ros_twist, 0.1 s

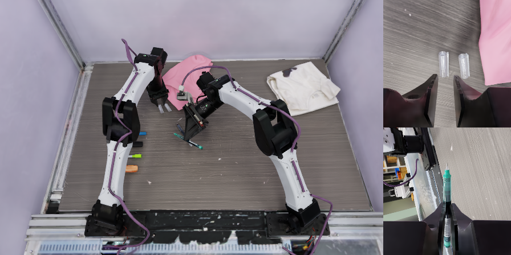R 287 62 117, -44 78 -44, 42 -25 -87, 9. L 487 180 47, 19 8 -98, 37 -93 0, 21. Camera -159 15 966, 49 3 -87, 0 -100 -3

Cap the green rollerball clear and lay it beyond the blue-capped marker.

right_twist: {linear: {x: 0.001, y: -0.001, z: -0.003}, angular: {x: 0.00, y: 0.00, z: 0.00}}
right_gripper: {position: 0.000}
left_twist: {linear: {x: -0.001, y: 0.001, z: -0.058}, angular: {x: 0.00, y: 0.00, z: 0.00}}
left_gripper: {position: 0.020}
